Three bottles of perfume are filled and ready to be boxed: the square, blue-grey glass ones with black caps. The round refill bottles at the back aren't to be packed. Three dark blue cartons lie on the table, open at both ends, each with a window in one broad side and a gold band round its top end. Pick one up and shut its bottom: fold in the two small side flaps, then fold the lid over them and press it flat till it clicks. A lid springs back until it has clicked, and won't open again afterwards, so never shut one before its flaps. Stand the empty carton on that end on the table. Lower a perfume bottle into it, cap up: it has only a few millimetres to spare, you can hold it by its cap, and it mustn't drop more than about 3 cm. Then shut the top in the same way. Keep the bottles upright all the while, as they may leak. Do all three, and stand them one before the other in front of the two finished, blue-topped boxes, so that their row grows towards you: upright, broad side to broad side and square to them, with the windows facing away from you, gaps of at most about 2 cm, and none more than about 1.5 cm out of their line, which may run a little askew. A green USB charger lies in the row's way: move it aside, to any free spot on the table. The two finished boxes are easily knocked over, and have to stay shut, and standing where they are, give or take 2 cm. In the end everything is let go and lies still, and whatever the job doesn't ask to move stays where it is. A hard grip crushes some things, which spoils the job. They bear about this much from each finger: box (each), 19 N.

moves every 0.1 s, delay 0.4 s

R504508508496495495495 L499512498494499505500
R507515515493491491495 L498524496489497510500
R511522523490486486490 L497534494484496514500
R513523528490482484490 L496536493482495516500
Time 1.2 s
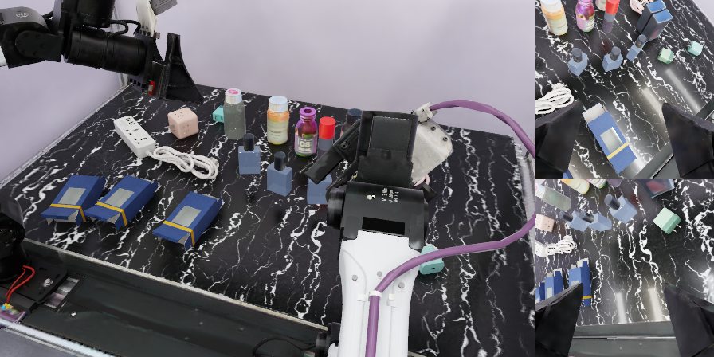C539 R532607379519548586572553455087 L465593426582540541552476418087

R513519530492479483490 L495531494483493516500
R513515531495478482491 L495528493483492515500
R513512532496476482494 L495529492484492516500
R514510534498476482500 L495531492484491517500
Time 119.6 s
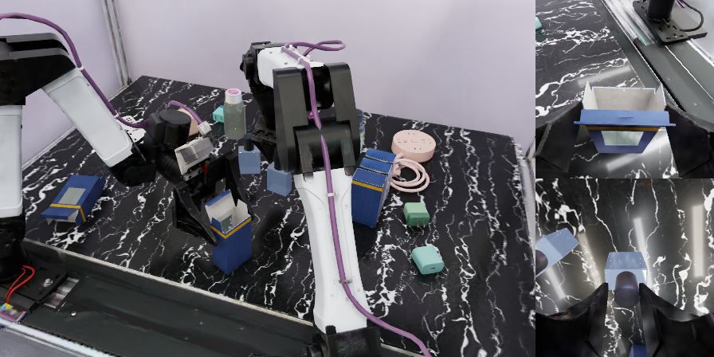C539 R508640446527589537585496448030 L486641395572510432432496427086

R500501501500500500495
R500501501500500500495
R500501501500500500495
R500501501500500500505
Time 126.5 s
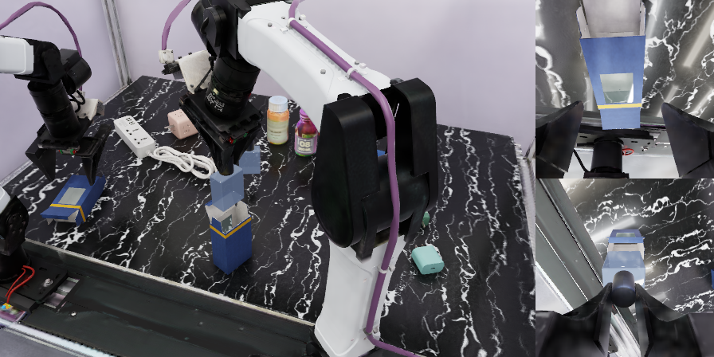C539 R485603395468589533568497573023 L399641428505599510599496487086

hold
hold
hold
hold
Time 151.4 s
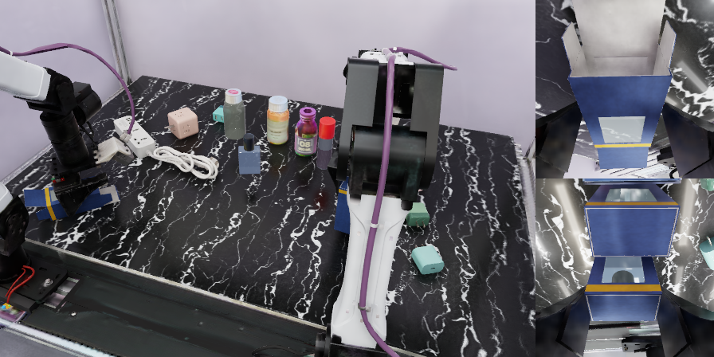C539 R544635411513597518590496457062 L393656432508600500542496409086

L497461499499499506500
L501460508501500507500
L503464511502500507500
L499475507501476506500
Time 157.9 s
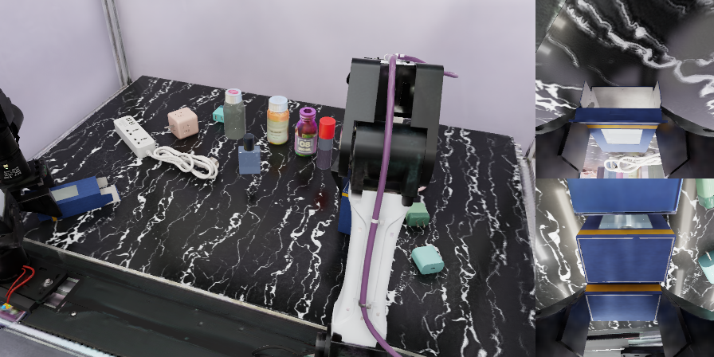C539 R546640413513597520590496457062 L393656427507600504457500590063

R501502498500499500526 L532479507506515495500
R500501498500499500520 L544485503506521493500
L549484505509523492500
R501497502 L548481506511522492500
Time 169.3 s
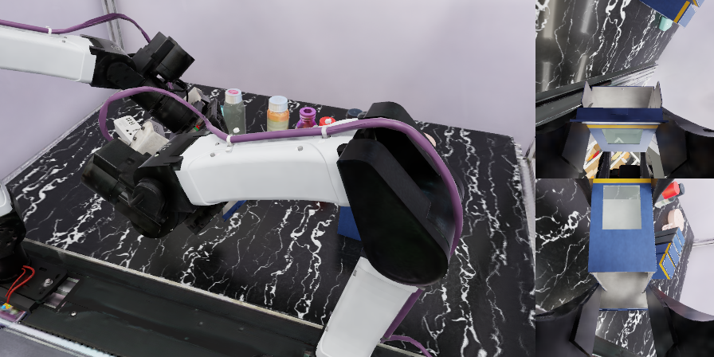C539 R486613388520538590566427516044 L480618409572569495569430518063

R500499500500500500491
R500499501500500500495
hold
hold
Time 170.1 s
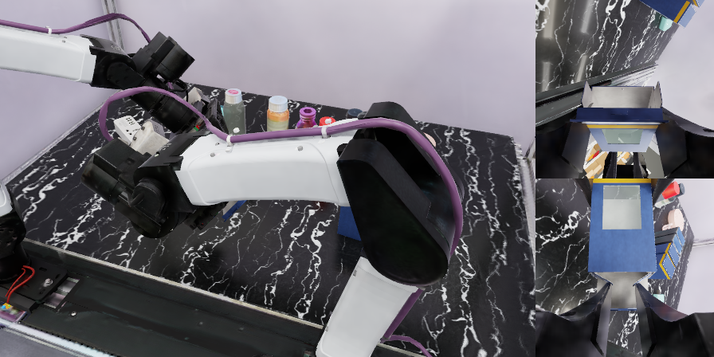C539 R486613388520538590566427516026 L480619409572569495569430518062

R496503515
R499504515
R500505511
R500505507
R505501491499503499500
R509498478499505499500
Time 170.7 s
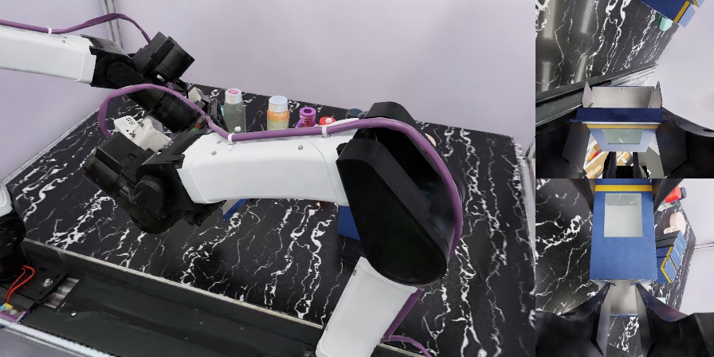C539 R485612390519539590567428517026 L480619409572569495569430518062

R512495470499506498500
R512490472500506498500
R507485478503505499500
R503485484504504500500
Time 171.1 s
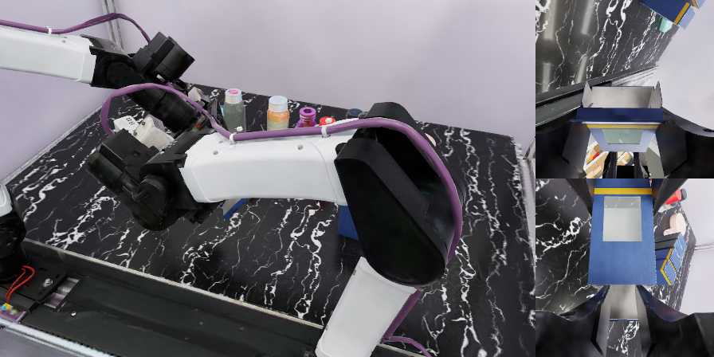C539 R486614389520540589567428518026 L480619409572569495569430518062

R498485488505502500500
R496486491505501500500
R496488494505501499500
R496488496505501499500
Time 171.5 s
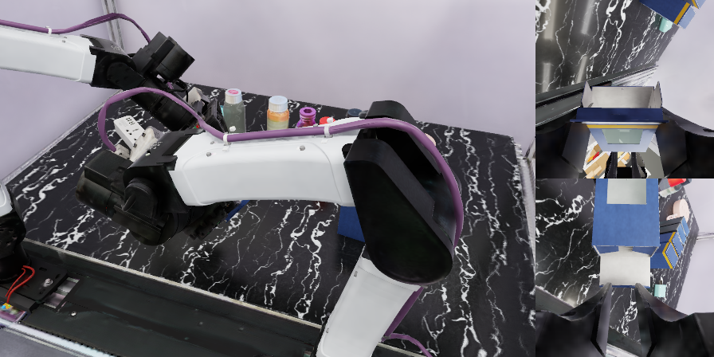C539 R487613380521543588567428519026 L480619409572569495569430518062

R496488497505501499500
R496487497505501499500
R495487497505500499500
R497488499505500499500
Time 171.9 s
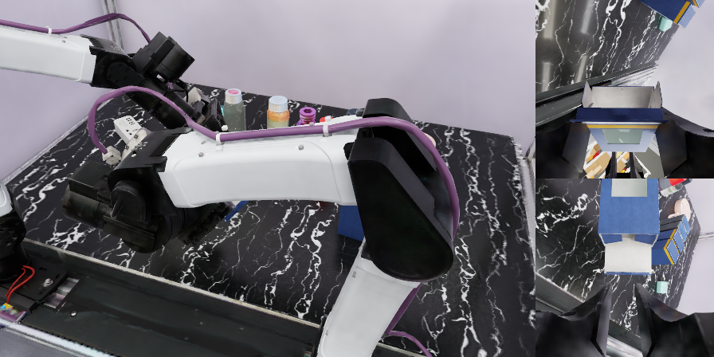C539 R485611377519543588568429520026 L480619409572569495569430518062

R499490501505501499500
R500491503505501499500
R499491504505501499500
R499491504505501499500
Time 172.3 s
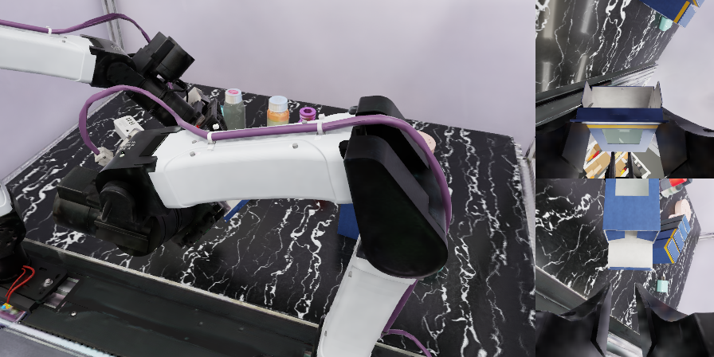C539 R483610375518543588568430520026 L480619409572569495569430518062

R499491504505501499500
R499492503504501499500
R499495502503501499500
R500497501
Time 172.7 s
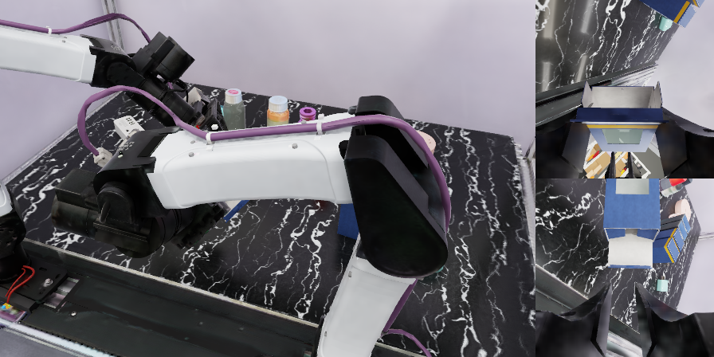C539 R483610375518543589568429520026 L480619409572569495569430518062

hold
hold
hold
hold
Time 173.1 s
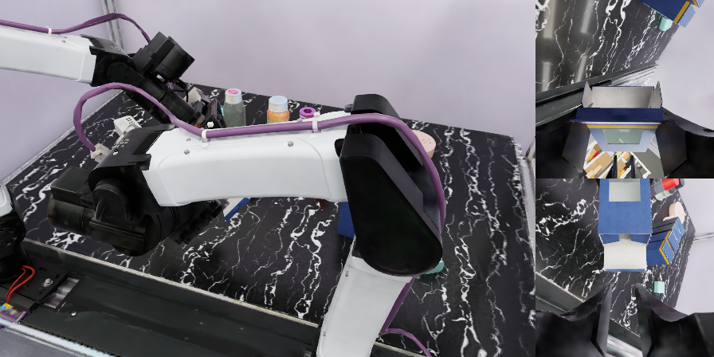C539 R483608376520539590568428516026 L480619409572569495569430518062

hold
L500500504505506497500
L499499508510512494500
L499499512514517492500
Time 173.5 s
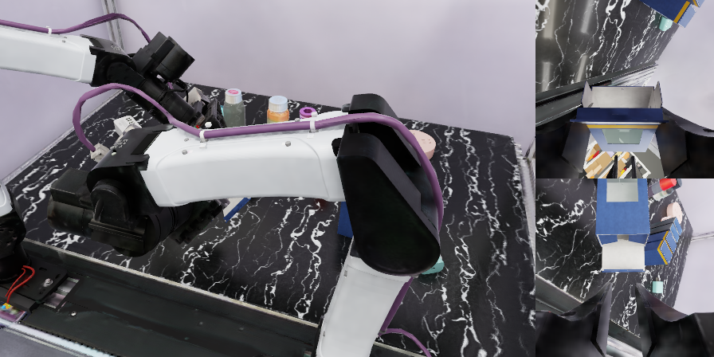C539 R483607376520539590567428516026 L480619409572569495569430518062

L499497516517519489500
L501494517519521487500
L503490514520522485500
L505489507521523485500
L507488501522523484500
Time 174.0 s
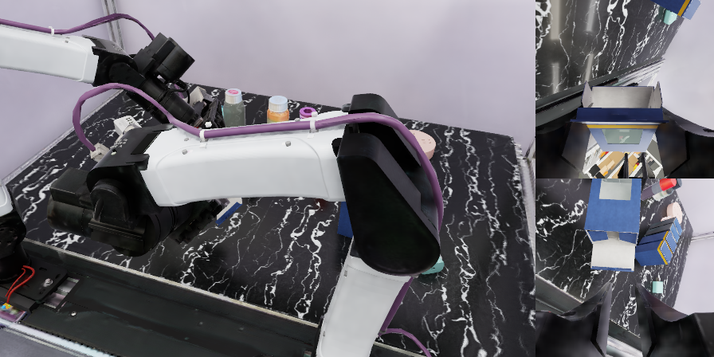C539 R483607376520539590567428516026 L478621410573568491568427505062

L508487496522523484500
L508488493522523483500
L508491489521523484500
L507492488521523484500
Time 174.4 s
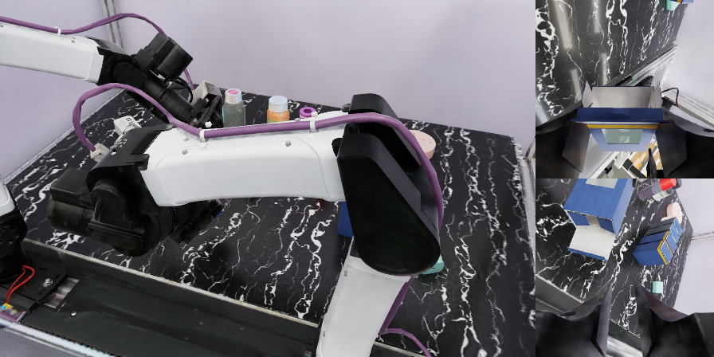C539 R483607376520539590567428516026 L476622413577563486560422482062

L507492485521523484500
L508491484521524484500
L507492484521524484500
L507491484521524483500
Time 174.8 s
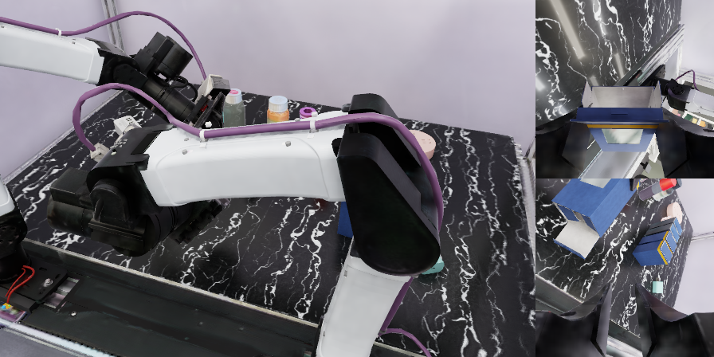C539 R483607376520539590567428516026 L477622412580557480546421459062

L507492484521523483500
L506494484520523483500
L506493484520523483500
L507493484521524483500
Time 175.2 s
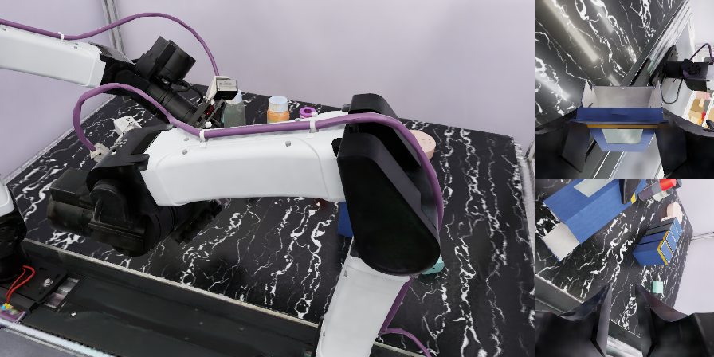C539 R483607376520539590567428516026 L478623408580553472527426439062

L507493484521524484500
L506495484520524484500
L506496485520523484500
L506497485519523484500
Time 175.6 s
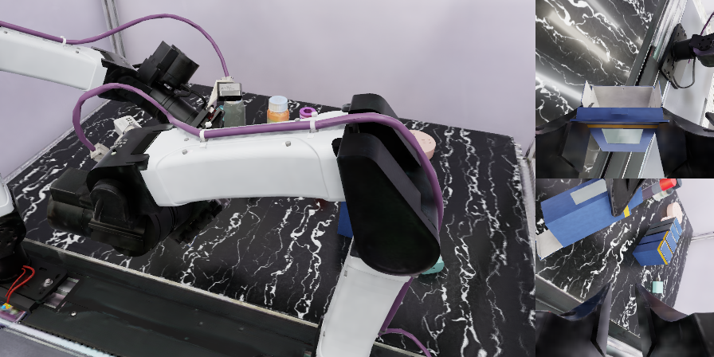C539 R483607376520539590567428516026 L478625405579549464506435424062

L506498484519523485500
L506499484519524486500
L505500484518524486500
L505499485518524486500
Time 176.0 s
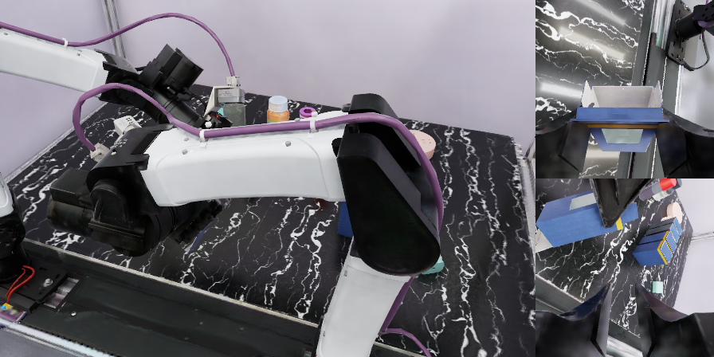C539 R483607376520539590567428516026 L480625402577547457483450415062

L506496485518523485500
L507494485518524485500
L508492485518524484500
L509492485518524483500
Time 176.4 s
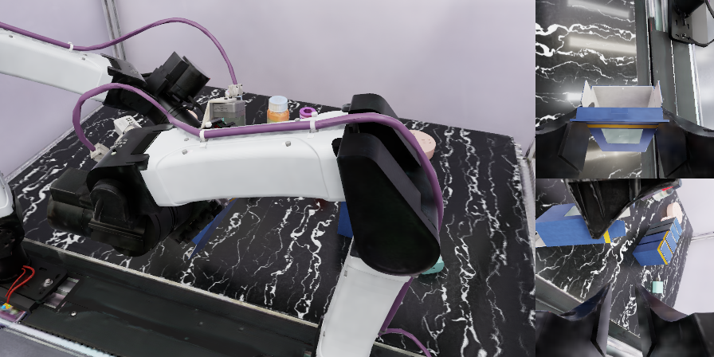C539 R483607376520539590567428516026 L480629399571548449461466414062

L511493489510518479500
L512495493502513477500
L511498497495508476500
L509501499491506476500
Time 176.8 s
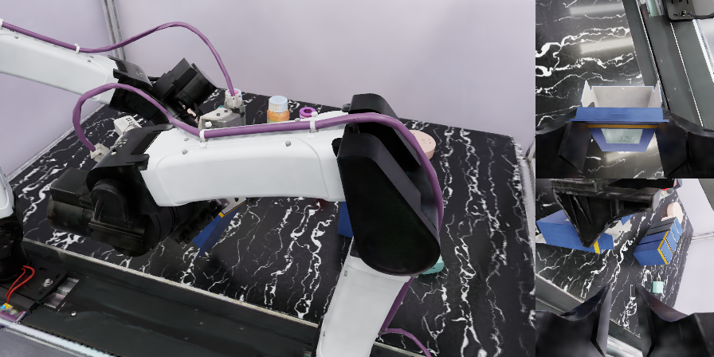C539 R483608376520539590567428516026 L483630396565550443441486421062

L506499505489504476500
L503495509488503476500
R506493511493501502530 L500493509489502478500
R513485521486502504530 L498491508490503479500
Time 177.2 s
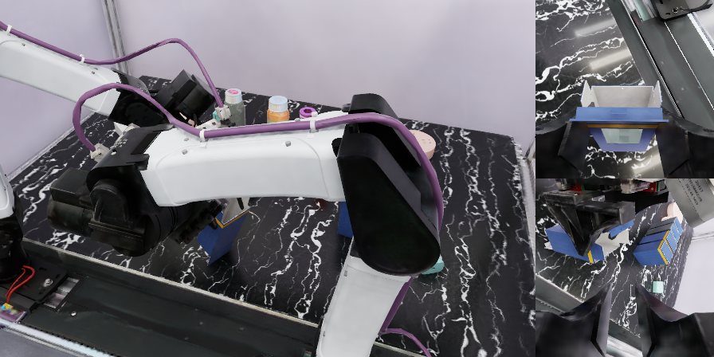C539 R483608376520539590567428516026 L484633393566539436431496427062

R513484521486502504521 L500487506493503483500
R515486529488504507500 L499491505495503486500
R512494531488503506500 L497497504495502490500
R511500533488503506500 L494503504495501493500
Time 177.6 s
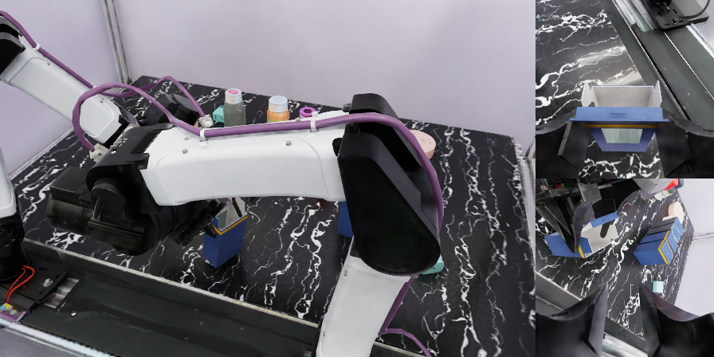C539 R484607377521544588568429519054 L483639395571520433432497427062

R511502539489505507500 L495504504496500495500
R506506541490503508500 L497500504497500495500
R504509542490503508500 L498501504498499497500
R504511545491504510500 L498506504497499499500
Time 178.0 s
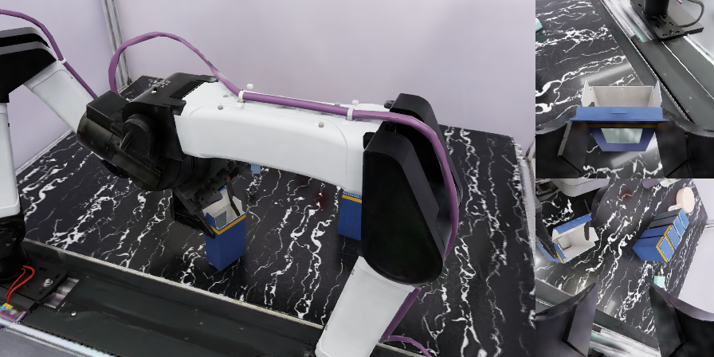C539 R491602387525555580575437520055 L482641396572510431431498428062

R502511546492504511500 L497510504496498501500
R501511545493503511500 L496514504496498503500
R500512546493503512500 L496514505496497504500
R500514547494503512500 L496513505496497505500
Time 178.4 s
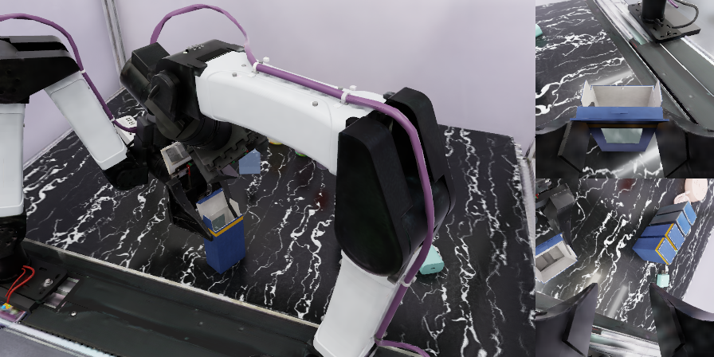C539 R495603398527564572581444520055 L482641396571505430430501429062

R500513546495503512500 L497514505496496506500
R500515547496503513500 L497514505496496506500
R499516547496502513500 L497514505496496506500
R499515547497502513500 L497514505496497506500
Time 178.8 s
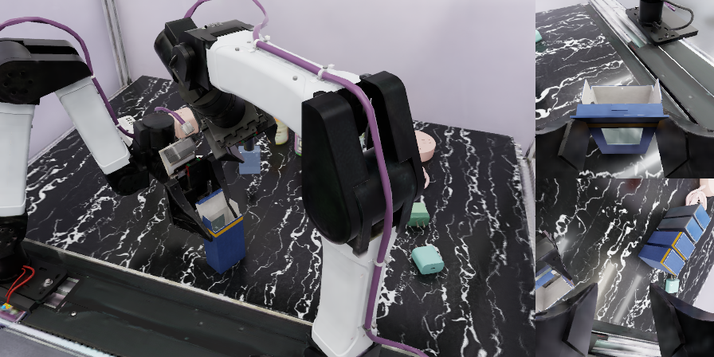C539 R498606411525572565587454518055 L482641396570502429429503430062

R498515548498502513500 L497513504497497506500
R498517548498502513500 L497513504497497506500
R498516547499502513500 L497513503497497506500
R498517547500502513500 L497513503497497506500
